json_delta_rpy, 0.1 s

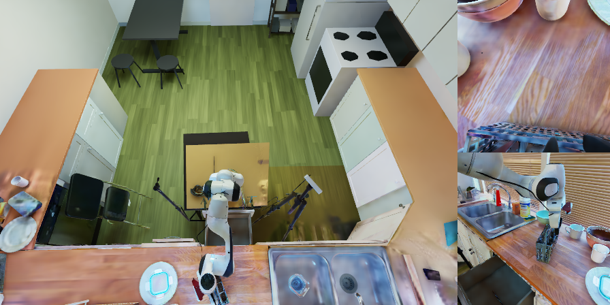R 666 -154 161, 14 -7 -99, -91 -41 -10, 24. Camera 576 -22 1701, -48 3 -88, 7 100 0

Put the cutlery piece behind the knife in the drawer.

{}
